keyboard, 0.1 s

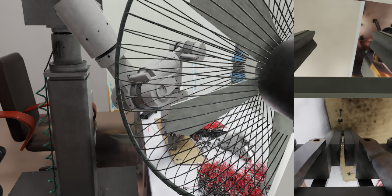R 93 452 856, 0 100 0, 100 0 -3, 4. L 80 202 1485, -7 100 2, -98 -7 -16, 74. Camera 476, 0 30 95, 100 0 0

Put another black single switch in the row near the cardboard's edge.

R> a1 s1 x3
